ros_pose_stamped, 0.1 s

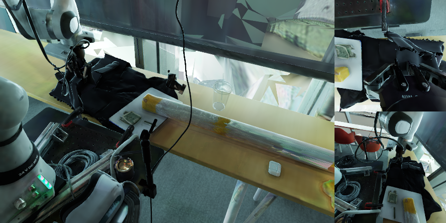R 445 193 149, -5 0 -100, 1 100 0, 27. Camera -152 -544 745, 66 34 -67, 47 -89 0
pose: {position: {x: 0.4451, y: 0.1931, z: 0.1486}, orientation: {x: -0.007, y: -1.000, z: 0.002, w: 0.023}}
gripper: {position: 0.0271}

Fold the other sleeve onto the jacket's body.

pose: {position: {x: 0.4849, y: 0.1880, z: 0.1470}, orientation: {x: -0.002, y: -0.998, z: -0.005, w: 0.055}}
gripper: {position: 0.0000}
